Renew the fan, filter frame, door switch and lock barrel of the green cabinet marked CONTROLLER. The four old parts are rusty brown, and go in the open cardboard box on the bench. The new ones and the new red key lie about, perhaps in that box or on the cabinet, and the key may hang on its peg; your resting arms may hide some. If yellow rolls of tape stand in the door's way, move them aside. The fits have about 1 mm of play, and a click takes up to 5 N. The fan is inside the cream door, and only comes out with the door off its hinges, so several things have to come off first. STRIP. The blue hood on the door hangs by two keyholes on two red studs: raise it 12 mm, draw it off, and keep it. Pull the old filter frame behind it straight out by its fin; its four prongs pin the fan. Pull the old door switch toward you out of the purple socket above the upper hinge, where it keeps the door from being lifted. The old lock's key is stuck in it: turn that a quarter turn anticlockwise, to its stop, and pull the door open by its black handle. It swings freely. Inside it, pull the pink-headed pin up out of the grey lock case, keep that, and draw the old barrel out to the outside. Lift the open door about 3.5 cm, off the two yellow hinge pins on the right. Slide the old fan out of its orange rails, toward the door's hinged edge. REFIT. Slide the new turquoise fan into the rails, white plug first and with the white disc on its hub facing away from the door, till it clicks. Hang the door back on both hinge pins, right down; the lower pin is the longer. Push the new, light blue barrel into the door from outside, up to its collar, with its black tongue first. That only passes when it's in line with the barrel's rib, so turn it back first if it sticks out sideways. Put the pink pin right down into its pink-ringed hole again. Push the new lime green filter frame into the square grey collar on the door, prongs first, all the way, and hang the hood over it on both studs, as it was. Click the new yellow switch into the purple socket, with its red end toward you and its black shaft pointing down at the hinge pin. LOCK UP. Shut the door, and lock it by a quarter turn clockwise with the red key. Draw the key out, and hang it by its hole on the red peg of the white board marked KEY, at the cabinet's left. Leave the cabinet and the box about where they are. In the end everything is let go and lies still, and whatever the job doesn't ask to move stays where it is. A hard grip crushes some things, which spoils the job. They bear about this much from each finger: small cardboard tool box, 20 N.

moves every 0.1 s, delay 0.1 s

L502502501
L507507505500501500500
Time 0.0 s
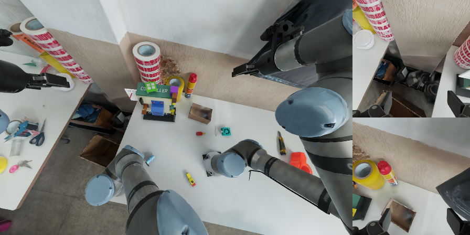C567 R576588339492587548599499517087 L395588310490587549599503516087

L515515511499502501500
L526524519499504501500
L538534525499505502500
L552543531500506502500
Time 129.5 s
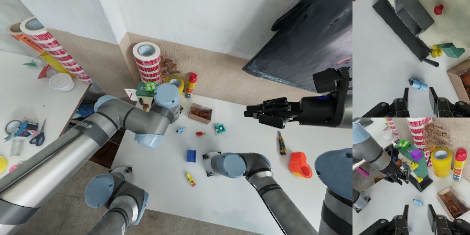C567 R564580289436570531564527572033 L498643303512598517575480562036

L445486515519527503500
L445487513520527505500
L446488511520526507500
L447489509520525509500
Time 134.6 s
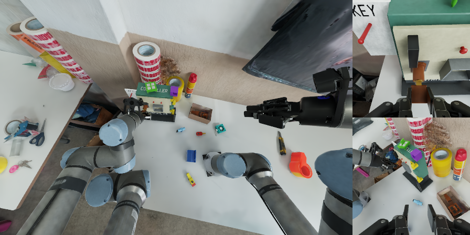C567 R564580289436570531564527572033 L459648314506580560600498492026

L500501499499500491490
L501501499498500483490
L501501499497501478490
L502501499497501473490
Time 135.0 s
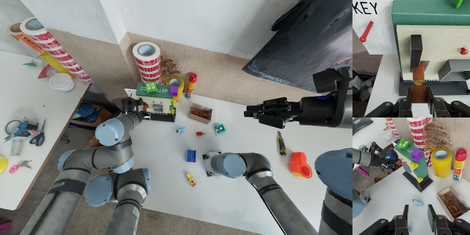C567 R564580289436570531564527572033 L460648314514579559599489492026

L502501499496501470490
L502500499496501469490
L502500499496501468490
L502500499496500467490
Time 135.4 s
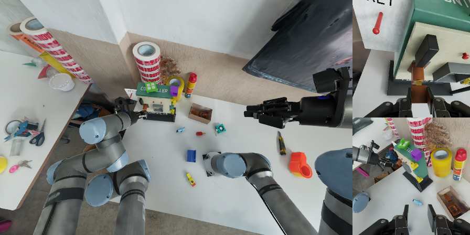C567 R564580289436570531564527572033 L460648314533575557593465491026

L502500499497500467490
L502499499497500467490
L501499500497500467490
L501499500497500467490
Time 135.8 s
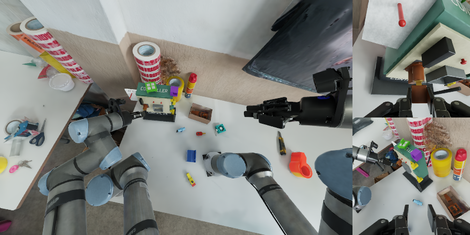C567 R564580289436570531564527572033 L460647314553565555581441491026

L501498500496500467490
L501498500496500467490
L500498500496501467490
L500498500496501468490
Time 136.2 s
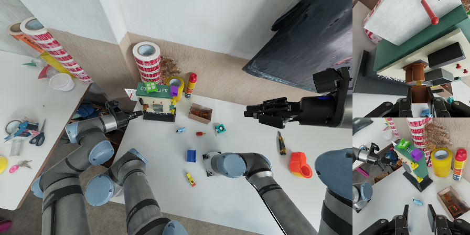C567 R564580289436570531564527572033 L461647314569549553561422492026

L500498500497501468490
L500498500497500468490
L500498500497500468490
L500498499497500468490
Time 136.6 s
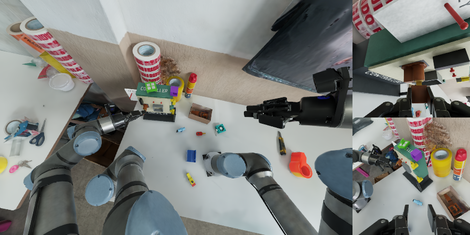C567 R564580289436570531564527572033 L461647314580530552538408494026

L500498499496501468490
L500498499496501468490
L500497499496501468490
L500497500497501471490
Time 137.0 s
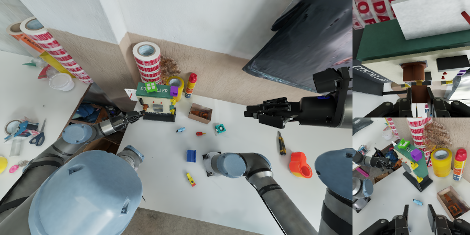C567 R564580289436570531564527572033 L461646314586508551512401496026

L499498501498501474490
L499498501499500481490
L498499501499500488490
L499499501500500493517
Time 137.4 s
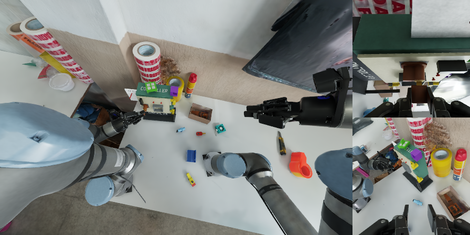C567 R564580289436570531564527572033 L461646314586492551492400497026

L499499500500500497517
L500499500500501499517
L500499500500501500517
L500499500500501500515
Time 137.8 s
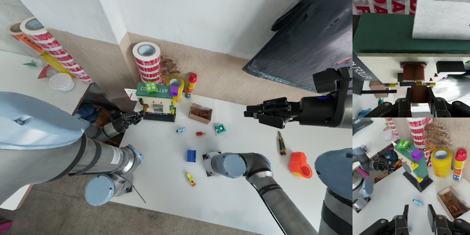C567 R564580289436570531564527572033 L461646314586490551489401498043

hold
hold
hold
hold
